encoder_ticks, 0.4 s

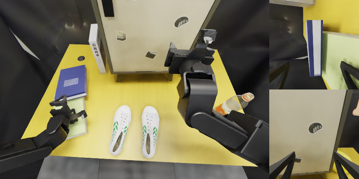R joints -21 25 58 -124 13 -63 54, 524 -134 392, 100 -5 -7, -5 -100 -1, 76. L joints 14 -55 -82 86 -28 41 -46, 454 352 93, 92 15 -37, -36 -9 -93, 99. Torso joints 12. Base. Camera 217 25 651, 50 -1 -87, 0 -100 1
1805,2329,2713,642,2200,1327,2663,76,2213,1426,1112,3026,1735,2516,1529,99,12,0,0,2048

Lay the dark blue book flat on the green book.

1805,2329,2713,642,2200,1327,2663,76,2225,1434,1116,3010,1746,2510,1542,99,12,0,0,2048
